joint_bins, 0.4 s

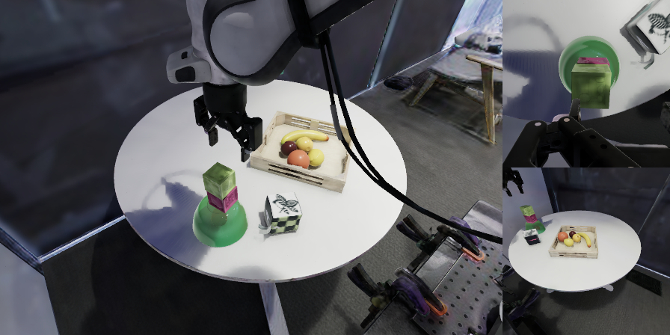R joints 19 20 6 -105 -3 127 -79, 577 270 264, 1 -1 -100, -96 -29 -1, 80. Camera 220 492 630, 56 -44 -71, -61 -79 0

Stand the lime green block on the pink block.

126 128 130 128 127 128 128 231
